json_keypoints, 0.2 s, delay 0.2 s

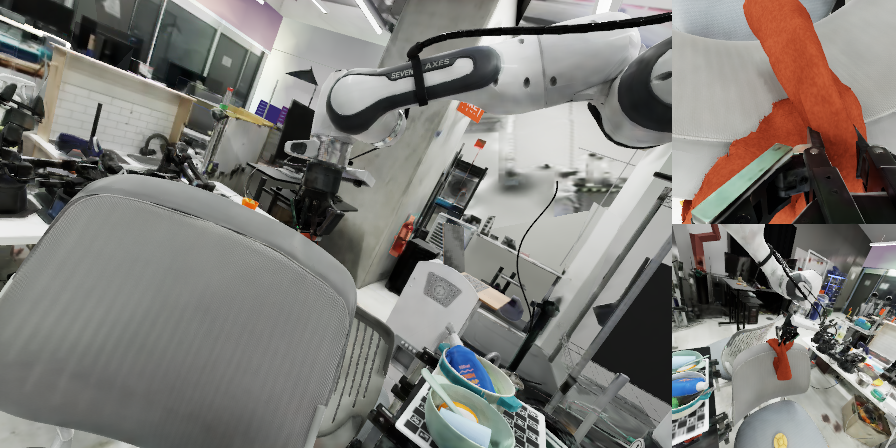R 646 53 288, -22 1 -98, -96 16 22, 23. Camera 293 602 507, 48 -85 -23, -75 -53 40
{"arm": {"points": [672.0, 51.7, 405.0, 666.6, 50.1, 283.3, 625.5, 56.8, 292.5]}}

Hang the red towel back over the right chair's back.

{"arm": {"points": [672.6, 52.6, 406.0, 691.2, 46.7, 279.2, 603.5, 61.2, 298.2]}}
